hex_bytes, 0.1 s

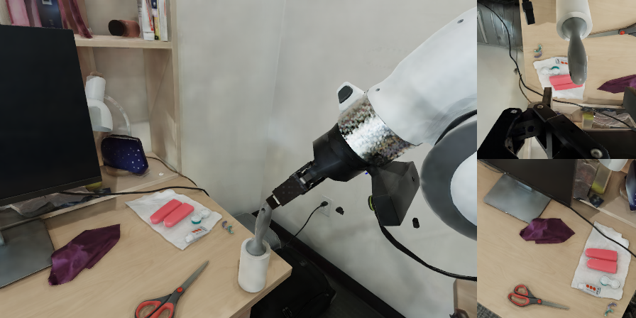R 100 254 382, -42 82 39, -68 0 -74, 75. Camera 527, 3 44 90, 100 -7 0

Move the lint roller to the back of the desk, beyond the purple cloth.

8257FF8987FD7F4807343
